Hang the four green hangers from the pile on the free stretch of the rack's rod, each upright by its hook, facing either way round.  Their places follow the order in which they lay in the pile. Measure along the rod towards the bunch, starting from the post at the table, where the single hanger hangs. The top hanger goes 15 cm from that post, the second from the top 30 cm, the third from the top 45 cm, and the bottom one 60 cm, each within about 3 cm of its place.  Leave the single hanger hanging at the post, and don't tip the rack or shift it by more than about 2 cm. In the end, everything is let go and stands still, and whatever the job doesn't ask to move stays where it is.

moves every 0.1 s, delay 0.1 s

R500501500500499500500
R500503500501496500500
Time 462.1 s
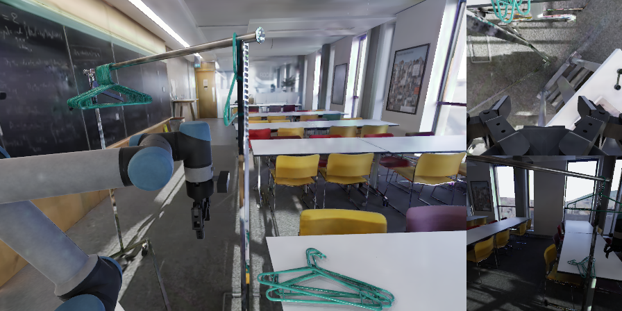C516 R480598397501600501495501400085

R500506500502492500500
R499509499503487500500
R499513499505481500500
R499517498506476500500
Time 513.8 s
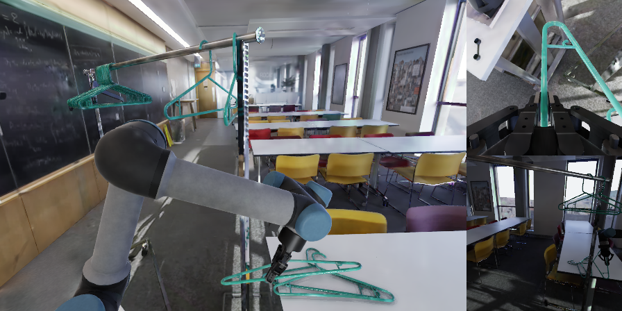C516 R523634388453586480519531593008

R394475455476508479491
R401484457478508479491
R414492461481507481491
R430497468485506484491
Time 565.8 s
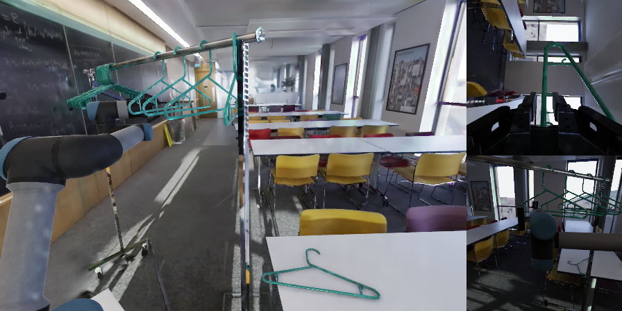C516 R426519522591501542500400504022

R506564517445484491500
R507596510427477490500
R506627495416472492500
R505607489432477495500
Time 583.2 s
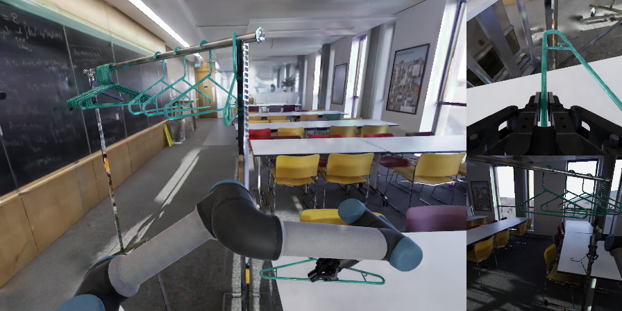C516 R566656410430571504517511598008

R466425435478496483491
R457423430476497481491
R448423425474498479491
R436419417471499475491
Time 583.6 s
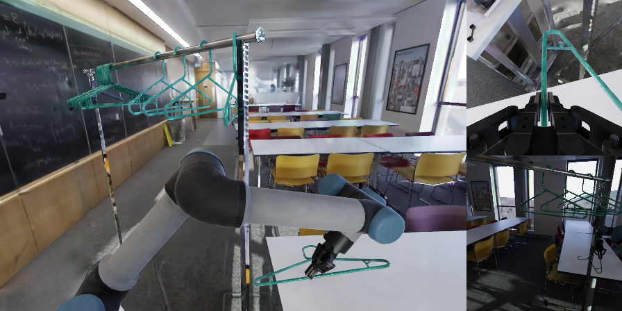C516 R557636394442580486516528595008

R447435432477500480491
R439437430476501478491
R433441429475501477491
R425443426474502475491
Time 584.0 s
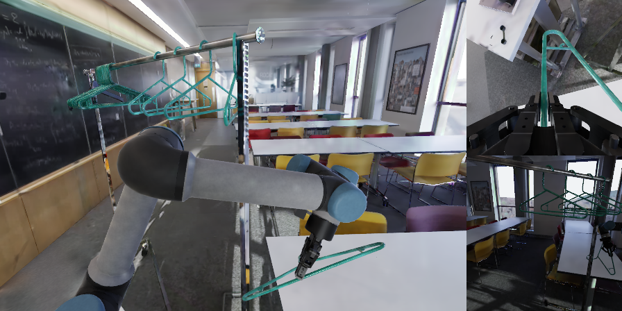C516 R543620376457584468521544587008

R421448426473503474491
R422455432475503475491
R429464440478504478491
R440472452482503481491
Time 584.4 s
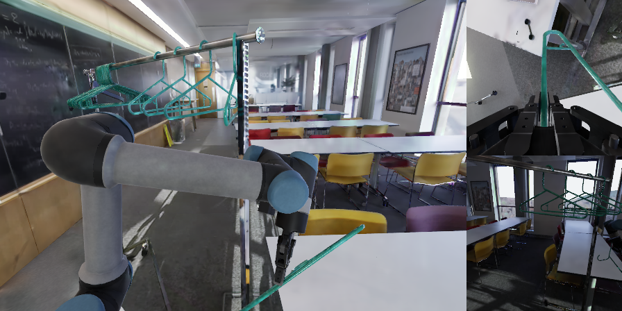C516 R525608360474583451533556576008

R456480464486503486491
R471487477491502491491
R483492486495501494491
R491495492497501497491
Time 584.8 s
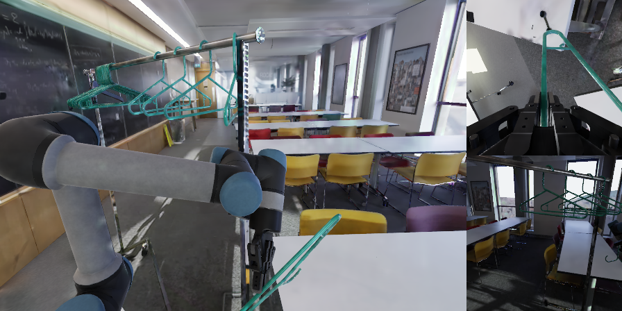C516 R514603350483579441542560568008

R496497495
R498497496
R499497497
R499497497
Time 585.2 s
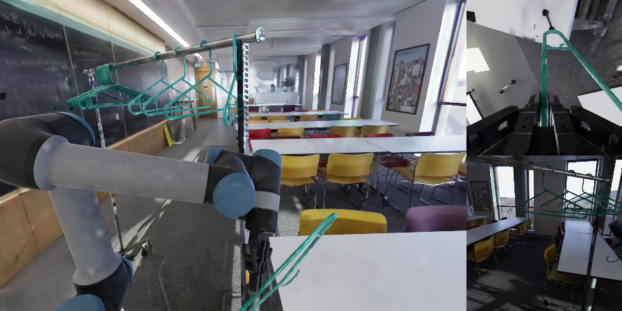C516 R512602349484578440543561567008

R500498498
hold
hold
hold
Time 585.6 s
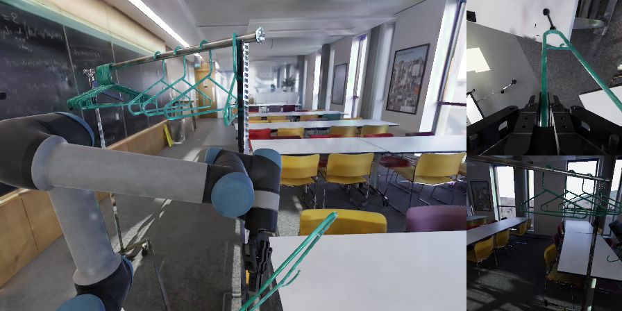C516 R512601349484578440543561567008

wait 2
R491500510500497499491
R466500532501490496491
R431502555502480492491
R397509571503470488491
R409509559503474489491
R397518554504470488491
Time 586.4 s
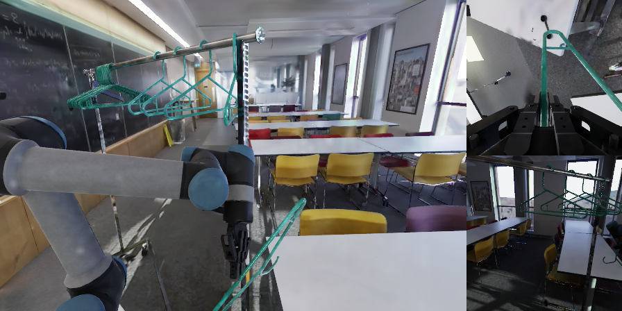C516 R499602359496579439537558573008

R399525542505471489491
R413526531504475490491
R436521520503481493491
R461515511502488496491
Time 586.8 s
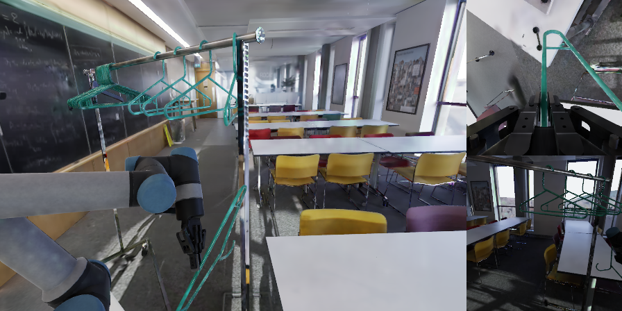C516 R475606370518581443524552582008

R479509505501493498491
R490505503501497499491
R495503501
R497502501
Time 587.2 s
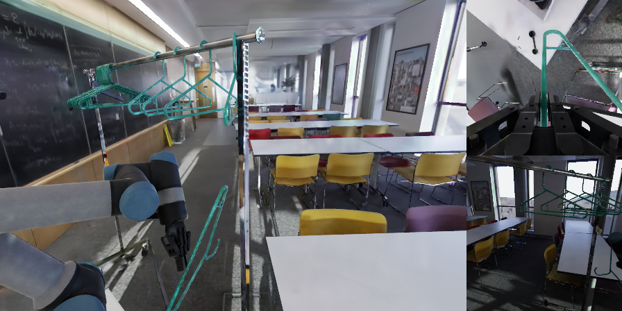C516 R468609372524581446520550584008

hold
hold
hold
hold
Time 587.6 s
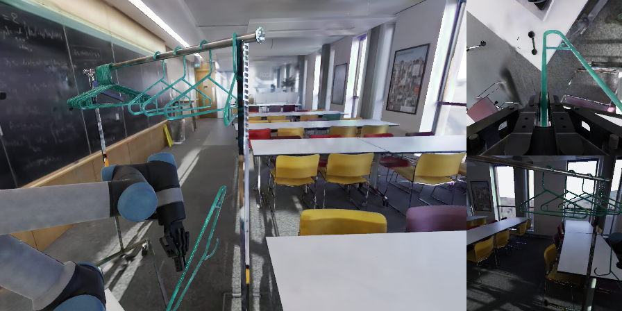C516 R468609372524581447519550584008

hold
R503498504500499500491
R507493516500496499491
R513487535499491497491
R518480559499486496491
R520475587499481494491
R517473614500476492491
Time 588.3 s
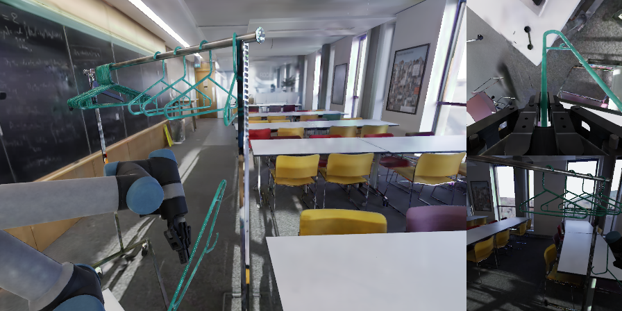C516 R470607379529580448515550585008

R507475640501472491491
R501481615501477493491
R486486630502476492491
R468492641502474492491
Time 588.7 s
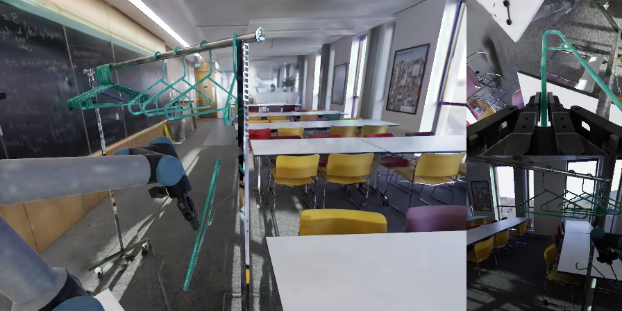C516 R473601407544578456500549587008

R470495613502480494491
R453500625503477493491
R436506629504477493491
R445506602503481495491
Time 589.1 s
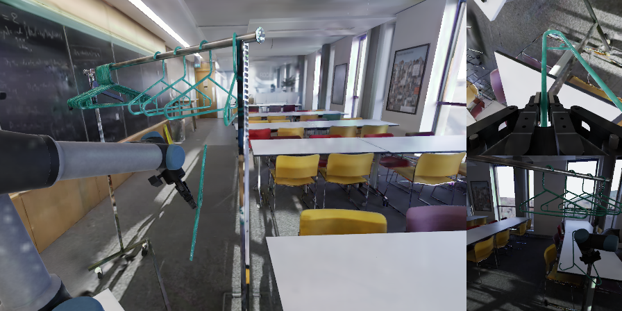C516 R465599437556576467486548587008

R432510604503481495491
R426513595503482495491
R426515587503483495491
R436513569503486496491
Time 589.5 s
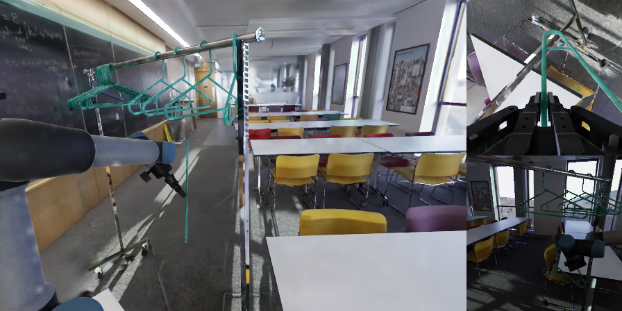C516 R449602462563574479474546585008

R455510547502490497491
R473506528502494498491
R486503515501497499491
R494501508
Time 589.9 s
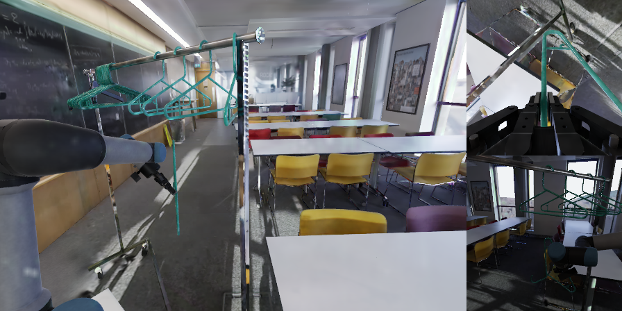C516 R437604475567573486467545583008

R498501504
R499500502
hold
hold
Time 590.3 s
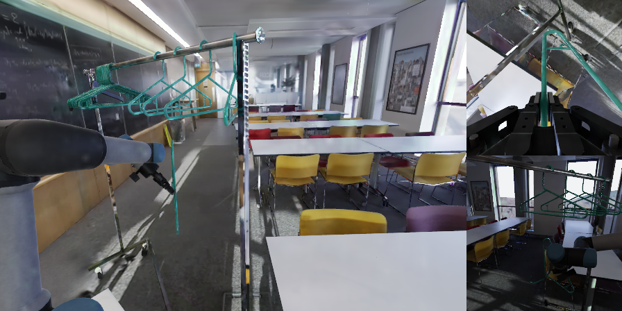C516 R435605476567573487467545583008

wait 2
R501497507502500499491
R499487526510501497491
R497470554521503493491
R492450586535506490491
R485428614549508487491
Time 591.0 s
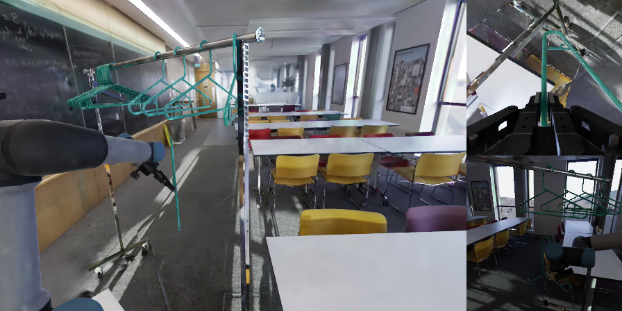C516 R435602482569572492469539586008

R486438595542507489491
R478422606552509489491
R469408610560511491491
R473423587550509493491
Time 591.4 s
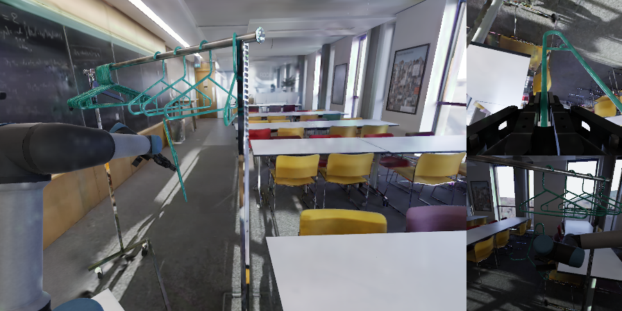C516 R431586507576564514477507597008

R464410589559511495491
R455402583566512498491
R463421563554509499491
R456415557561510502491
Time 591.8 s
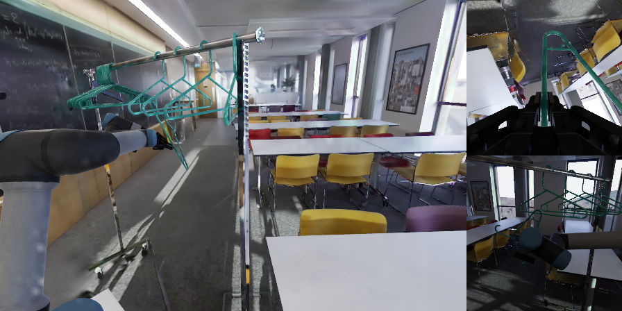C516 R423564530581548534485460591008

R452416545563510505491
R448417535566511508491
R449424524565510510491
R455438513557508510491
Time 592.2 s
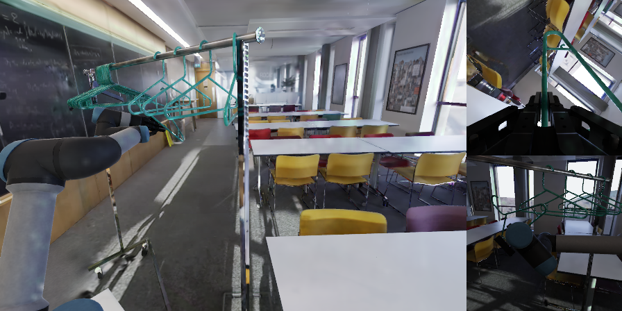C516 R412544543583529547493420560008

R466456505543506508491
R478473501528504506491
R487485500516502504491
R494493500508501502491
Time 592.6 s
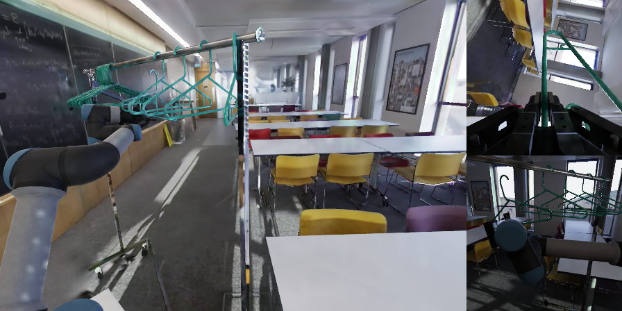C516 R403532545584515551503403524008

R497497500504500501491
hold
hold
hold
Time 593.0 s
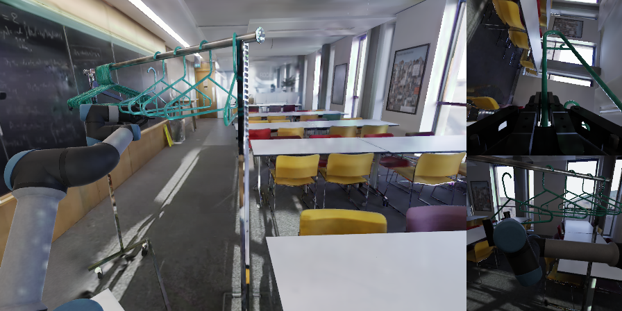C516 R402530545585514552504402519008

hold
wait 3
R500495501
R501489502
R501483503
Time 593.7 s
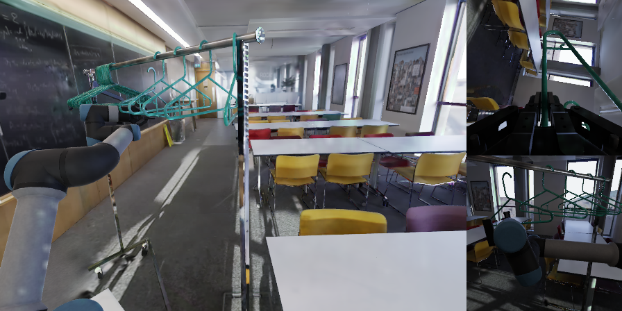C516 R402530545584513552504402519008

R502479503
R502477503
R502480503
R502480501
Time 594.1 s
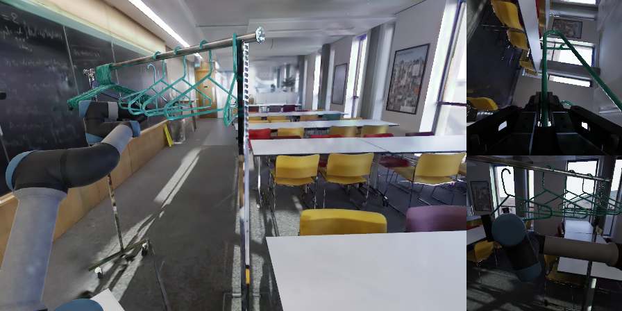C516 R401526546584514552504402519008

R502479500
R502477499
R502476498
R502478498
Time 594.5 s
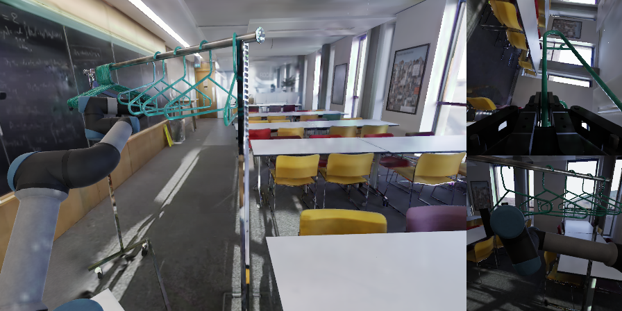C516 R401521546584514552504402519008

R501478495502500500491
R500479492503500499491
R499479490505500499491
R498481490505501498491
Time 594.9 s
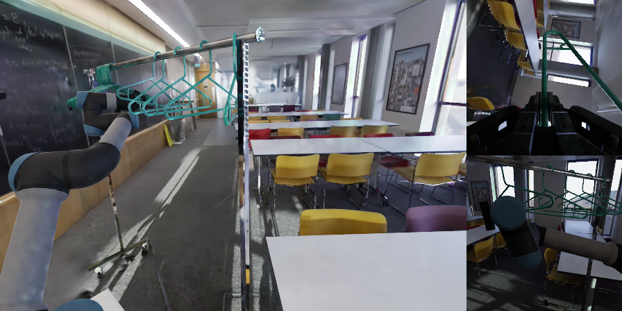C516 R401516545584513552504402518008

R497484488506501498491
R496488486507501498491
R496491485508500497491
R496494487507500498491
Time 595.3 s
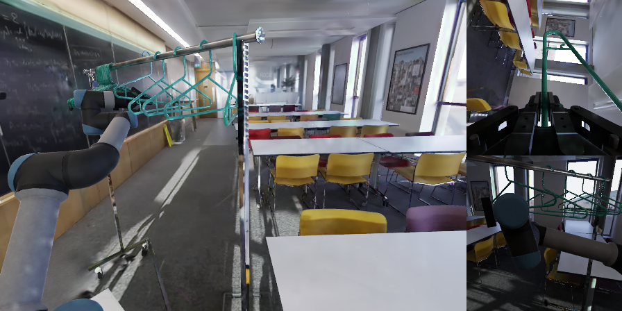C516 R401512543585509553502401514008

R497498489506500498491
R498502491505500498491
R498504492504500499491
R499506493504500499491
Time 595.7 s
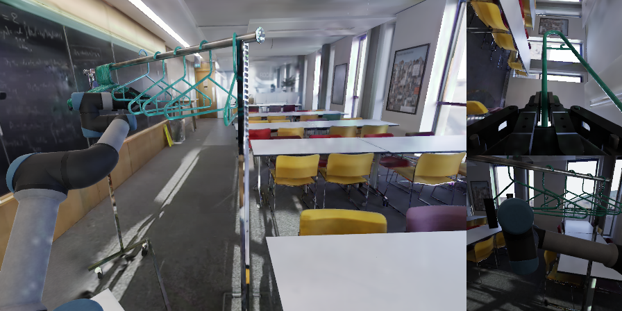C516 R400512540585505553500400508008

R499507493503501499491
R499505493503501499491
R499503493503501499491
R500503495
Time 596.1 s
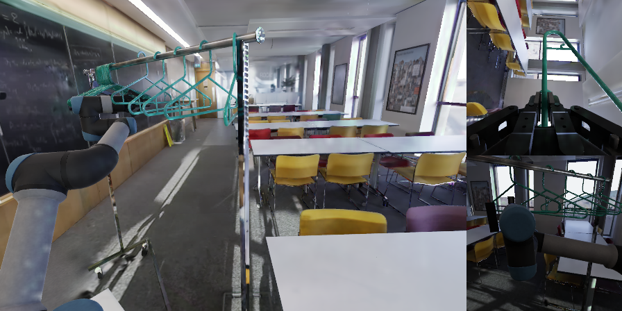C516 R399514539585503553499400506008

R500504497
R500505498
R500506499
R500506499
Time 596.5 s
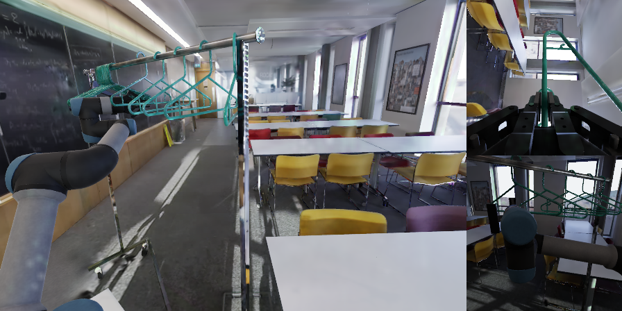C516 R399515538585501553499400504008

R500505499
R500504499
R500503498
R501502498
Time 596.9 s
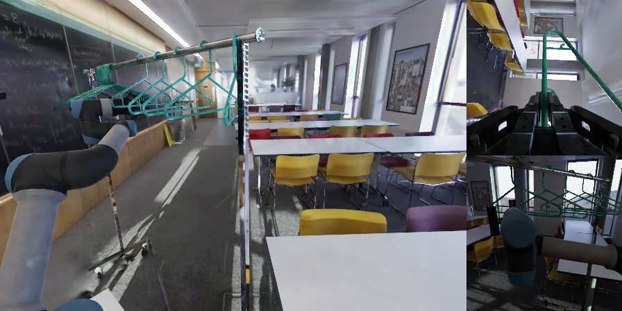C516 R399516539585501553499400504008

R501502498
R501501498
R501501497
R501500497
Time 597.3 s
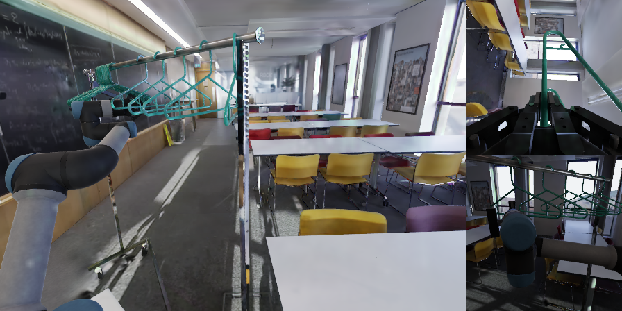C516 R399518539585502553499400505008

R501500497
R501499497
R501498497
R501498497
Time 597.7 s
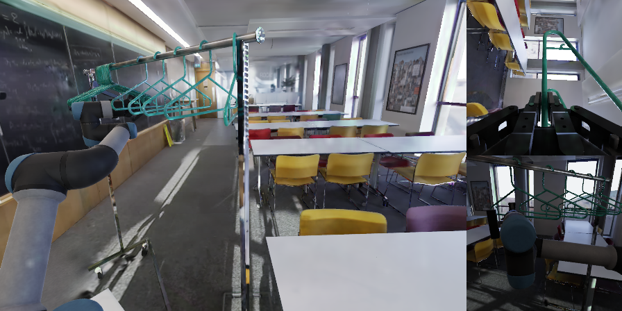C516 R399519539585501553499400505008

R501497497
R501497497
R501497498
R501497498
R501497498
R501497498
R501497498
R501497498
R501498498
R500498499
hold
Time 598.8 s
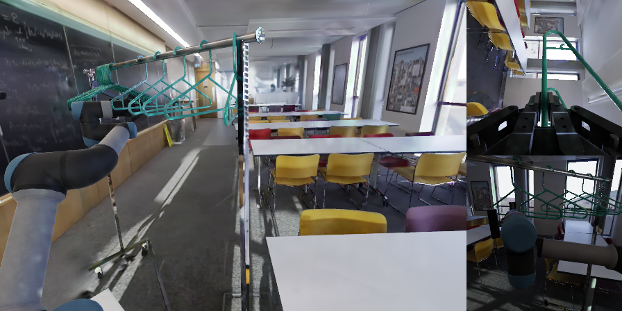C516 R399518538585501553499400504008

hold
R500500500501500500514
R499500500501500500514
R498500500501500500514
